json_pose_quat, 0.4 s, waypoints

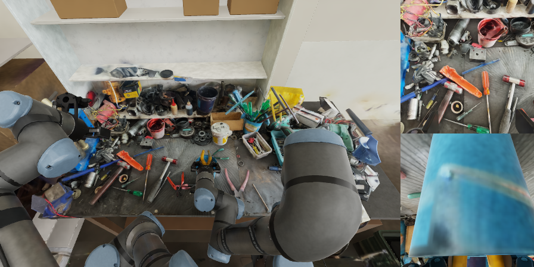R 447 -35 125, 86 -3 -51, 6 100 3, 57. L 370 370 421, 47 1 -88, 2 -100 0, 87. Camera -42 -29 923, 65 2 -76, 1 -100 -2
{"right": {"position": [0.447, -0.035, 0.125], "rotation": [0.494, 0.032, 0.869, 0.001], "gripper": 0.057}, "left": {"position": [0.370, 0.370, 0.421], "rotation": [0.003, -0.970, -0.009, -0.245], "gripper": 0.087}}

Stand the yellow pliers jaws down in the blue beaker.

{"right": {"rotation": [0.494, 0.032, 0.869, 0.000], "gripper": 0.072}, "left": {"gripper": 0.088}}
